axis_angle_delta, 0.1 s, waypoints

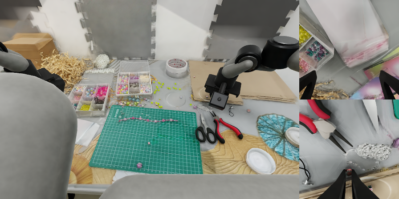R 432 -176 12, 0 0 -100, 47 88 0, 8. L 366 372 74, -1 0 -100, -76 65 1, 89. Base. Camera 66 61 404, 70 0 -72, 0 -100 1

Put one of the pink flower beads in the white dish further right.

right position: 0.0 0.0 0.0; rotation: 0.25 0.97 0.01 0.5; gripper: 0.0
left position: 0.1 0.0 0.0; rotation: 0.13 -0.99 0.10 0.2
base: 0.0 0.0 0.0
